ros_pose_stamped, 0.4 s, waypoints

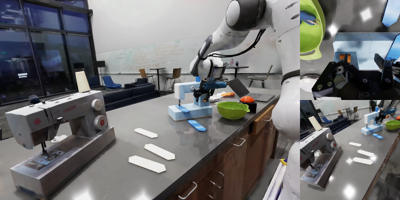R 549 -432 123, 28 -15 -95, 52 86 2, 72. Camera 31 491 414, 74 -63 -25, -66 -75 -7
pose: {position: {x: 0.5493, y: -0.4321, z: 0.1231}, orientation: {x: 0.266, y: 0.950, z: -0.035, w: 0.159}}
gripper: {position: 0.0717}

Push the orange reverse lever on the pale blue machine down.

pose: {position: {x: 0.5525, y: -0.4380, z: 0.1127}, orientation: {x: 0.264, y: 0.949, z: -0.047, w: 0.168}}
gripper: {position: 0.0724}
